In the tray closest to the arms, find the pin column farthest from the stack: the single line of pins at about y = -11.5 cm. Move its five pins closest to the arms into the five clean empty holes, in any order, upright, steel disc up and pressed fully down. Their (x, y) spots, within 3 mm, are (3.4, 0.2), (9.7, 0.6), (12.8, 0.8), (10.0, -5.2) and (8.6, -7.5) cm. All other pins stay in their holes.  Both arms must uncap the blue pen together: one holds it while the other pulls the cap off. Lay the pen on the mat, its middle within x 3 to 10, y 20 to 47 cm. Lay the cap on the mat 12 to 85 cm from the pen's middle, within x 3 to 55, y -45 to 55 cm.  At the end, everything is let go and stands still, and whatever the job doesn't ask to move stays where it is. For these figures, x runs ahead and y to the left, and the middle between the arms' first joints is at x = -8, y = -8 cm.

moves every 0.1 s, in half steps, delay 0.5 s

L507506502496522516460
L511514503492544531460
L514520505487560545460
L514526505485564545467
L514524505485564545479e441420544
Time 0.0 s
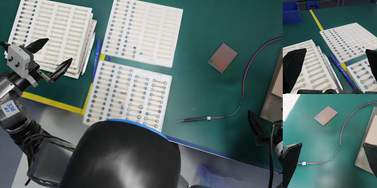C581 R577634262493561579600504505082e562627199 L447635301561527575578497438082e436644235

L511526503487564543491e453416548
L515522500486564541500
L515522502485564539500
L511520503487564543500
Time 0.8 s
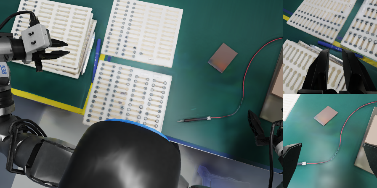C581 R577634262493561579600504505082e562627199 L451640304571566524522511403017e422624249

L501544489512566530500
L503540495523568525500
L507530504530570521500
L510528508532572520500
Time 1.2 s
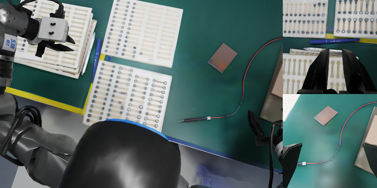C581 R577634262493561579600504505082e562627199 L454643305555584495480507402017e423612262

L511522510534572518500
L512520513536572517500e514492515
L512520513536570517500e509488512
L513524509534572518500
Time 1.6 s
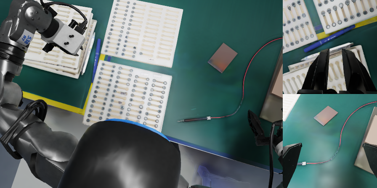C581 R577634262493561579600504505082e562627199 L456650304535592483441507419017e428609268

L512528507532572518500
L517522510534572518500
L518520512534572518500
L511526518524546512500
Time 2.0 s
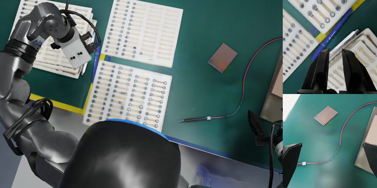C581 R577634262493561579600504505082e562627199 L458655304517598489412511454017e430611270

L509534525514522505500
L503530526508504498500
L500522525506498498500
L499506519506496498500
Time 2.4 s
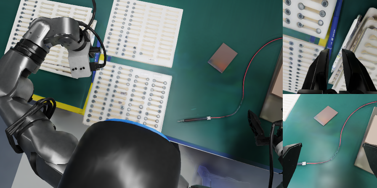C581 R577634262493561579600504505082e562627199 L460661304504600502400504497017e432612272

L502498514
L501492512
L503490512
L503490512
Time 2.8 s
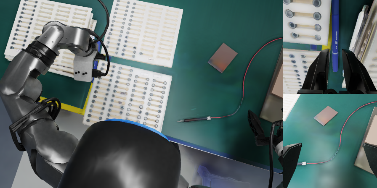C581 R577634262493561579600504505082e562627199 L462668306501600508401500513017e435616273

L505490511
L504492509
L504494507
L501496504
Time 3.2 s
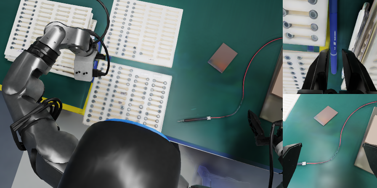C581 R577634262493561579600504505082e562627199 L461670307500600508401499513017e435616273

hold
hold
hold
L501504502
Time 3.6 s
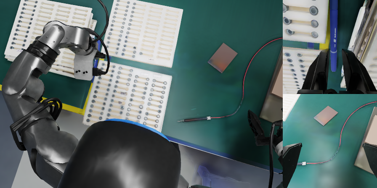C581 R577634262493561579600504505082e562627199 L462669308501600509401500512017e435616273

L501510504
L502514508
L500516508500498500500
L500516508
L500514506
L499516504
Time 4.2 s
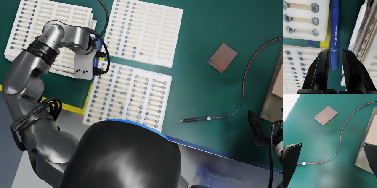C581 R577634262493561579600504505082e562627199 L462669308502599510401501511017e436616273

L499516502
L499518502
L498514501
L496516499
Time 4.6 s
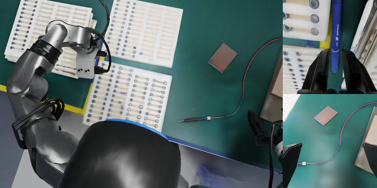C581 R577634262493561579600504505082e562627199 L462671310502599510401501511017e437618274

L495516497
L495516497
L495518495
L497520495
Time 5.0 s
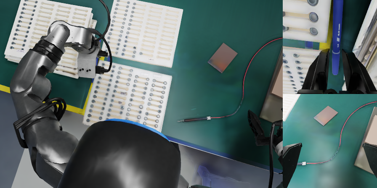C581 R577634262493561579600504505082e562627199 L463674311502599511401501510017e438618274

L497522495
L500500500500500500500
L500500500
L499502496
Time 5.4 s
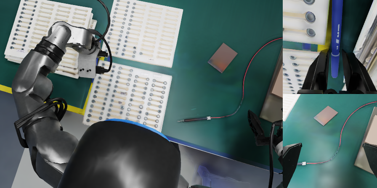C581 R577634262493561579600504505082e562627199 L462675311502599511401501510017e439619274

L499502496
L499502496
L501502496
L500502492
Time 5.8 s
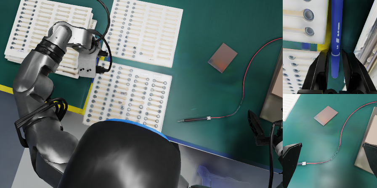C581 R577634262493561579600504505082e562627199 L462676312503599512401501511017e439619274

L499504488
L497508490
L496514493
L497520495
L500500500500500500500
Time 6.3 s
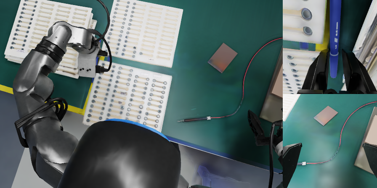C581 R577634262493561579600504505082e562627199 L462676312502599512401501510017e439619274

L500500500
L499500496
hold
hold
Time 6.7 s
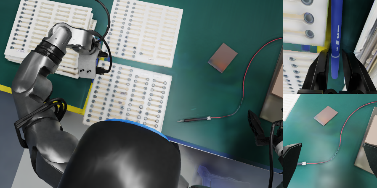C581 R577634262493561579600504505082e562627199 L463676311503599512401501511017e439619274

hold
hold
R471498508514478492460 L500500500500500500484
R442496515531456484460 L500500500500500500484
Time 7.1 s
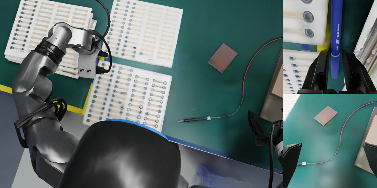C581 R577634262493561579600504505082e562627199 L463676312503599513401501511017e439619274

R419494523541440477467 L500500500500500500492
R414488527547434473486 L500500500500500500492
R414488527546434471495 L500492500500500500493
R413490523545434474500 L498484501
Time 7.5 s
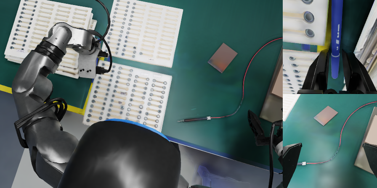C581 R576634262493561579600504506076e561627198 L463676311503599512401501511013e439619274

R412494521545434474500 L501452496
R411496522545434474500 L501420496501500498493
R410498520545436474500 L524410489495498483493
R410498518543434474500e511506532 L547416481489496468493
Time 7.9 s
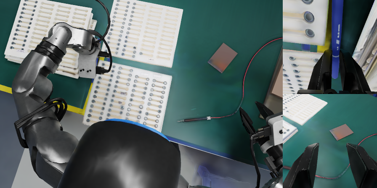C581 R564633266471543586592489537037e554633195 L463676311503599512401501511009e438619274

R409500516543434476500e520500538 L571432473483492453493
R409500516543434476500 L583438470479490445493
R407494514547434481500 L594440471478488440493
R409498514544434480500 L592438474479486437493
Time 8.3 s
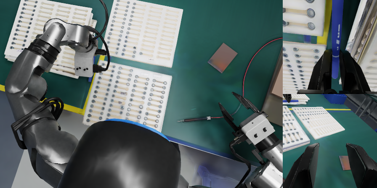C581 R550632270445526579570463561036e550637199 L462667311502599512401501510009e436616274

R410504511541434477500e517492580 L592436474479486435493
R412504511541434477500e518482584 L592436474479486435493
R411506509541434477500 L593432475479488435493
R410500511543432482500 L595430475479488435493
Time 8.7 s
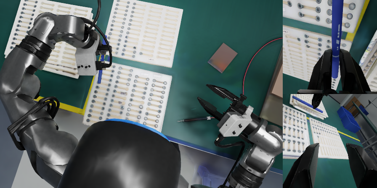C581 R535631274422518560537437568036e553638207 L473656306527596503404526505009e435613273

R412500511542434481500 L564450485486492456493
R418502509542434479500 L532470496494494479493
R445504502526456487500 L509484504500496492492
R472506495509478496500 L505490503
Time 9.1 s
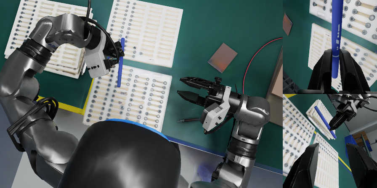C581 R521631277407520531501417556036e554637222 L488647301559581494419558493009e434614272

R490500494501494502500 L503490503
R493492498 L503492503
R494490500 L502494501
R493490498 L501496502
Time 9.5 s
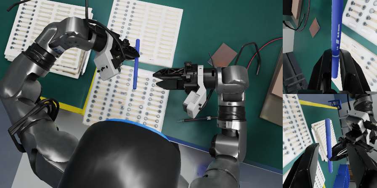C581 R507631280404529501473408529036e553632239 L497641298574566491433573484009e434616272

R496490499
R496492499
R498494501
hold
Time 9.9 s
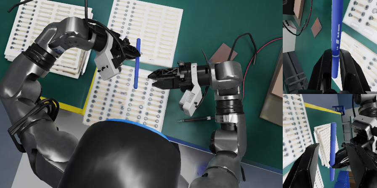C581 R505632279405530497470408526036e552630242 L498640298576565492435574484009e434616272

hold
hold
hold
R472510497500500500486
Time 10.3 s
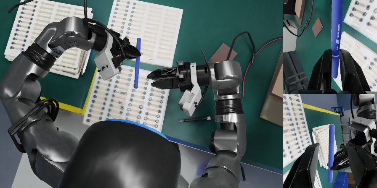C581 R504631279404529496471408525036e552630242 L498640298576564492435574483009e434616272

R445520496500500500486
R441526497501500496491
R459524501
R482516503e504498499
R494512502e512494499
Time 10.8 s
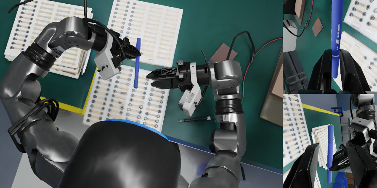C581 R504631279404528496472407525034e551631243 L498640298576564492435574483009e434616272

R500510500
R495506497
R500506500
R500506500
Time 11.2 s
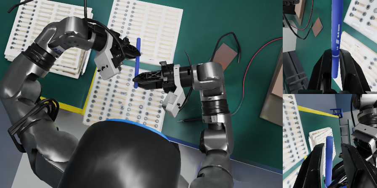C581 R495633279404528495472407524022e547634243 L498640298576564492435574483009e434616272

R500506500
hold
hold
hold
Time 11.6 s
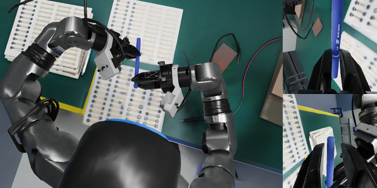C581 R494634279404528496471407525022e548633243 L498640298576564492435574483009e434616272

hold
R500500500499500502478
R500500500499500502478
R500500500500500500490
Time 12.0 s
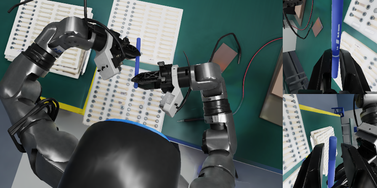C581 R494634279405530496470408524022e548633243 L498640298576564492435574483009e434616272

R500500500500500500492e510494499
R501498496500500500492e515494496
R500498492500500500492
R499494480
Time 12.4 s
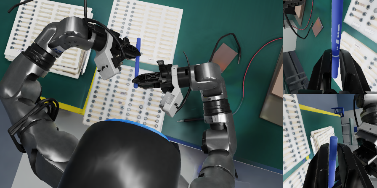C581 R494635279405529496470408524010e548633243 L498640298576564492435574483009e434616272

R499494471
R498490461
R498490459e525502469 L499502504
R497488466e524500473
